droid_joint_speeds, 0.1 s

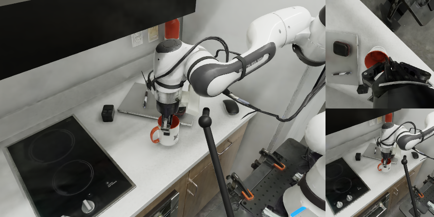R joints -57 66 90 -129 -71 104 28, 466 212 118, 0 0 -100, -67 75 0, 5. Camera 46 581 741, 57 -47 -67, -64 -77 0

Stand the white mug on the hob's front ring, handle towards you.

[0.44, 0.05, -0.15, 0.52, 0.01, -0.08, -0.78, 0.99]
